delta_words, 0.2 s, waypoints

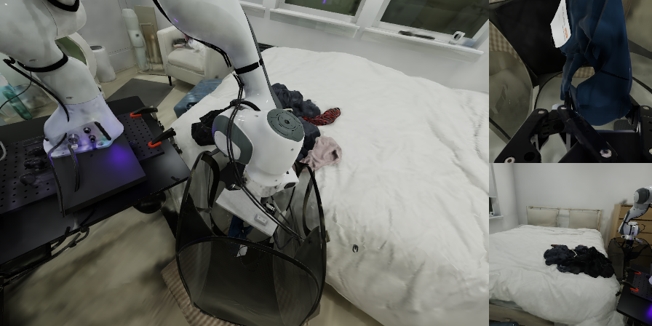R 52 519 267, -10 99 3, -88 -10 47, 60. Camera 638, 7 74 67, 100 -9 0

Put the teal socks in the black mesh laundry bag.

R right 5 down 53 near 4 tipaway 0 close 40
